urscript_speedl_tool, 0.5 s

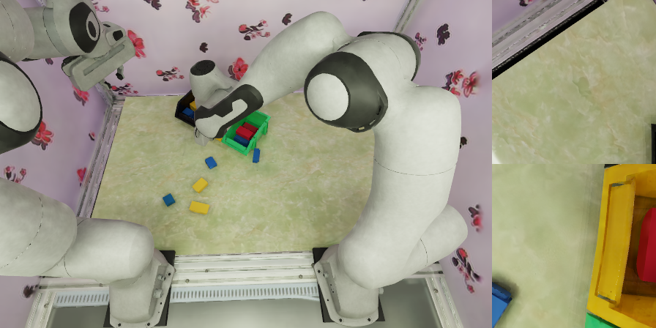R -108 738 573, 2 100 2, 42 -3 91, 55. L -399 538 607, 0 100 -1, 54 1 84, 37. Camera 851, 0 86 51, 100 0 0

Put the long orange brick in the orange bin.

speedl(in_tool([-0.055, -0.131, -0.004, 0.02, 0.00, -0.14]), a=5) # right
rq_move(71) # right
speedl(in_tool([0.000, 0.000, 0.000, 0.00, 0.00, 0.00]), a=5) # left
rq_move(131) # left
